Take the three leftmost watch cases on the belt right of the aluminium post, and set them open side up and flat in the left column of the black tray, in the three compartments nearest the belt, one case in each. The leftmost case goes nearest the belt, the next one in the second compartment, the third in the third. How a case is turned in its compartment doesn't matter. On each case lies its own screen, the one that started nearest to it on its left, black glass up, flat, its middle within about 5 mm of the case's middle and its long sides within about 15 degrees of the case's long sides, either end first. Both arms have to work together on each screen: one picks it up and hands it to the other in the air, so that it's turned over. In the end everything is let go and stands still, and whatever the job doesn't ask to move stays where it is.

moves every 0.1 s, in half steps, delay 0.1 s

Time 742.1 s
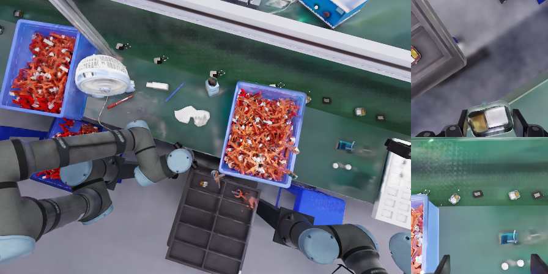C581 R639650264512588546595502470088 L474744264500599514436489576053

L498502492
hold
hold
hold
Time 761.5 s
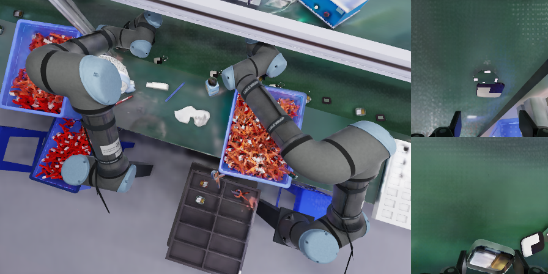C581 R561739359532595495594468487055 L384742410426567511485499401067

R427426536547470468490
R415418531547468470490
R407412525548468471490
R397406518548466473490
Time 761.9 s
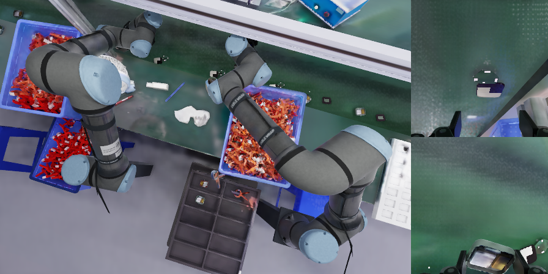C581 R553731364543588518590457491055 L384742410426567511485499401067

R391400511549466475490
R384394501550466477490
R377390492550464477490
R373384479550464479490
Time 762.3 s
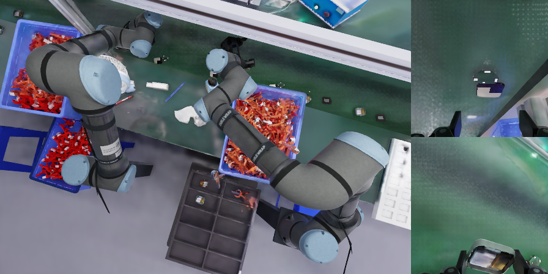C581 R540719365548577541586450494055 L384742410426567511485499401067

R368380468550464479490
R398406471539472484490
R399404461538474487490
R397402453538474487490
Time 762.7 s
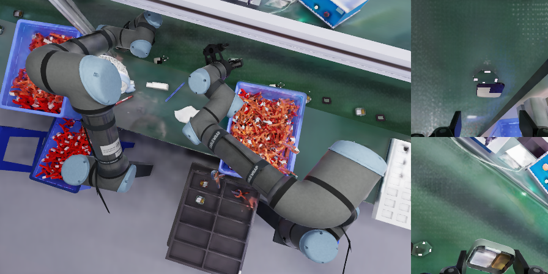C581 R526707362547564561582443496055 L384742410426567511485499401067

R420422461528480490490
R442442471521486494490
R465464481512492497490
R483480490506496498490
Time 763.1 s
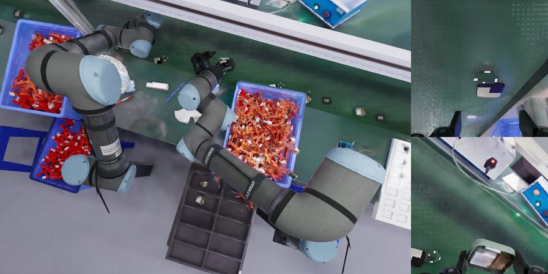C581 R517698358544554572580441496055 L384742410426567511485499401067

R490488495
R495492497
R497496497
hold
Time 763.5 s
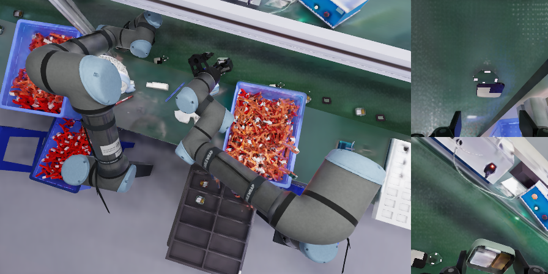C581 R516697357543553573580440496055 L384742410426567511485499401067

hold
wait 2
R492506494501500502490
R466522470500498508490
R428544431498496515490
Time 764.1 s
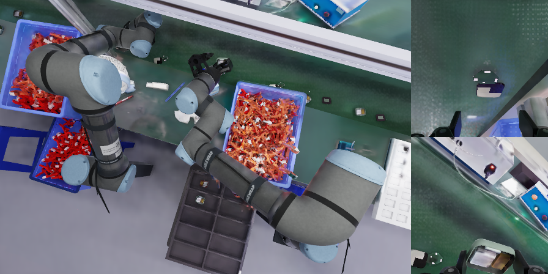C581 R515697357543553573580441496055 L384742410426567511485499401067

R389572384495494524490
R354598334491492532490
R379582356491494528490
R366598320488496531490
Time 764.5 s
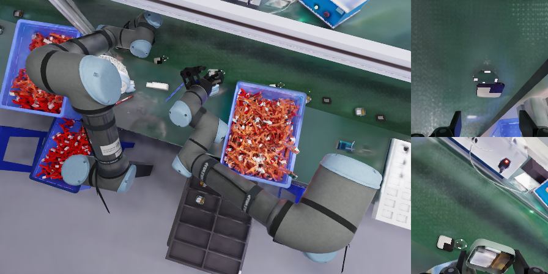C581 R501706342535559573586449499055 L384742410426567511485499401067

R362610284485496534490
R392590321487498527490
R391604284484500530490
R399612254482502530490
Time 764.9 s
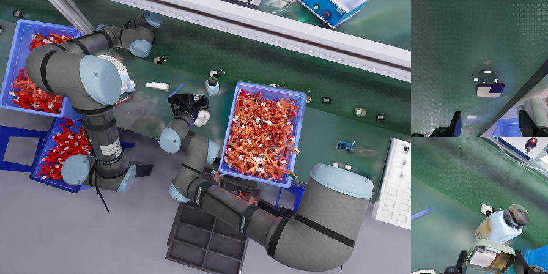C581 R486717320526567570592461503055 L384742410426567511485499401067

R423592300484502523490
R430598275482504524490
R446598266480506523490
R462578313484506517490
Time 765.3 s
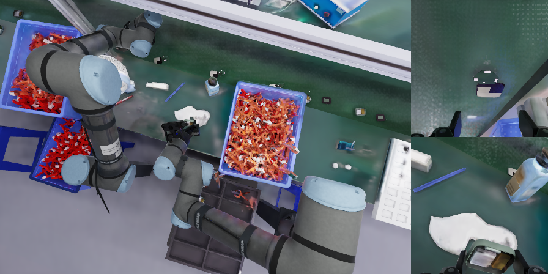C581 R476729293519574564596472504055 L384742410426567511485499401067

R475578307484506517490
R487572318486508515490
R494566331487508512490
R498552363488506510490
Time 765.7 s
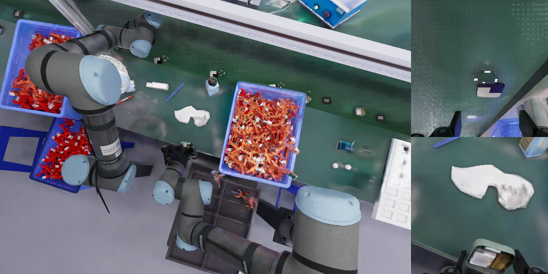C581 R473739270515579559598479503055 L384742410426567511485499401067

R502536408492504507490
R503522445495502504490
R502512472
R500506487
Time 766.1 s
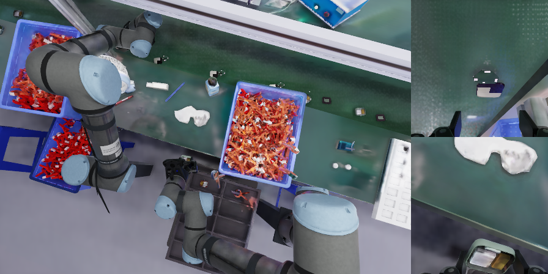C581 R473743259514582556598481502055 L384742410426567511485499401067

R500502494
hold
hold
R498510492498502501490
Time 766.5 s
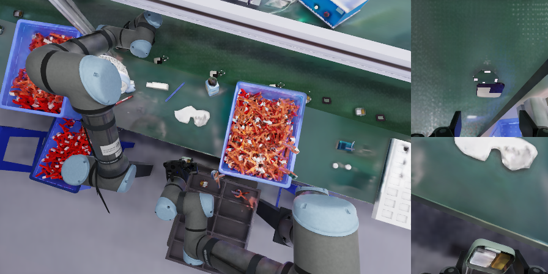C581 R473743258514582556598482502055 L384742410426567511485499401067

R495532474492506507490
R490568445480512516490
R485608406468520526490
R480642366454528534490
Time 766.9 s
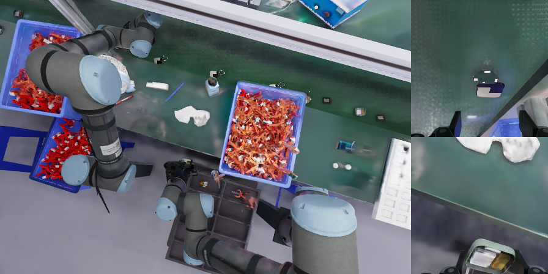C581 R472748254512585551599486500055 L384742410426567511485499401067

R477664330443536540490
R478672298431542543490
R486634337445534533490
R492626321438534531490
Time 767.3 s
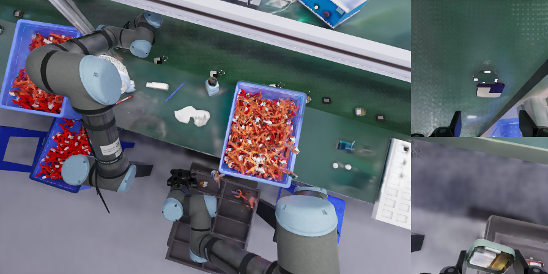C581 R469767234502596528599502486055 L384742410426567511485499401067

R498612307433534528490
R504604286424536526490
R512588278419536524490
R522568283420534519490
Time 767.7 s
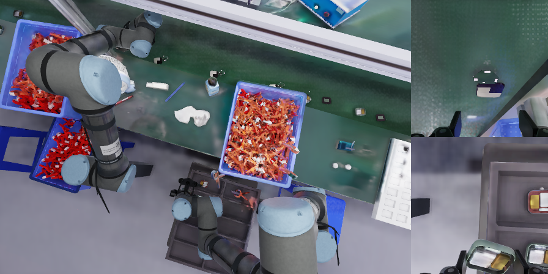C581 R469780210492600500595507471055 L384742410426567511485499401067

R529546306427530515490
R530526339438524510490
R526514382454516505490
R519508424471510502490
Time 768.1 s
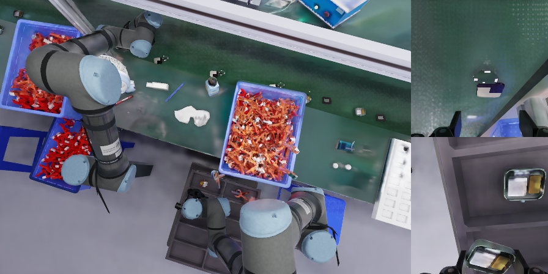C581 R472785188484595473591503458055 L384742410426567511485499401067

R512504457484506501490
R508504479492502500490
R505504490
R503504497
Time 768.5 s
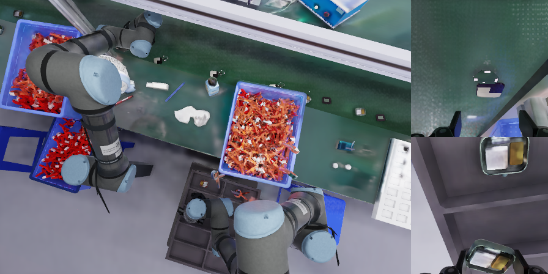C581 R473785182483593467590500456055 L384742410426567511485499401067

R502504499
hold
hold
hold
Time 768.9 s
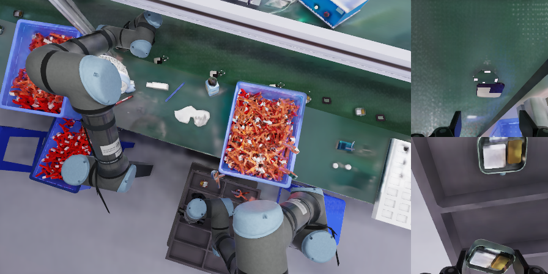C581 R473786182483593466590500456055 L384742410426567511485499401067

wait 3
R502510506
R505520511
R508528514
R505536511
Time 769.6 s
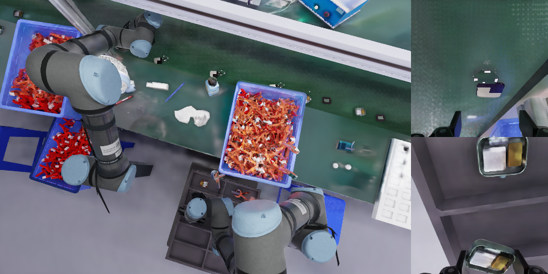C581 R474787183484593466590500456055 L384742410426567511485499401067

R504542507
R503546503
R501548502
R500540500
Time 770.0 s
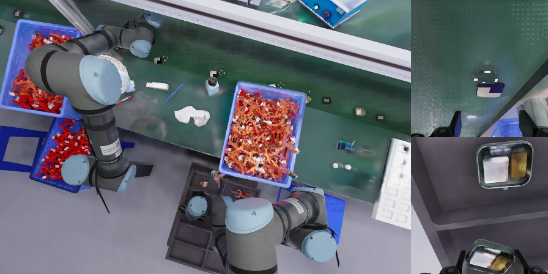C581 R474792184484593466590500456055 L384742410426567511485499401067

R500530500
R500522500
R500514500500502500514
R499508498500502500507
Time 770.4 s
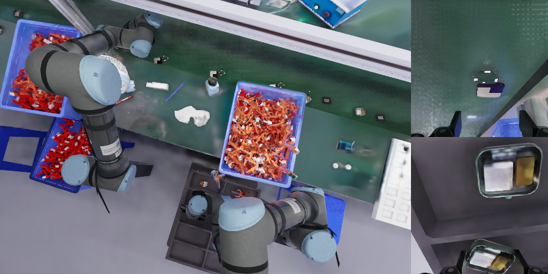C581 R474796184484593466590500456055 L384742410426567511485499401067

R499504498500502500507
R499502498500500500507
R499474498
R499448498
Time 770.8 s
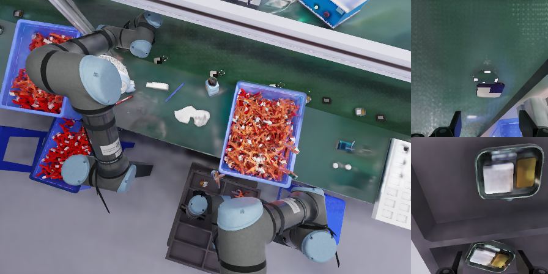C581 R474797184483593466589500455062 L384742410426567511485499401067

R499426498500500500507
R499412498500500500507
R484396503499516498496
R469384507499530496500
